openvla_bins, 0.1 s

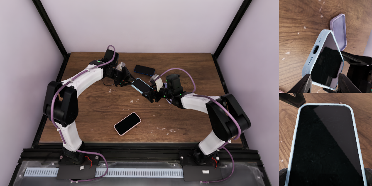R 48 -13 885, -76 -11 64, 59 -54 61, 75. L -43 -67 868, 70 24 67, 67 -56 -49, 29. Camera 845, 1 -54 -84

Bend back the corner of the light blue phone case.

128 128 128 128 128 128 167 128 129 130 128 128 128 81
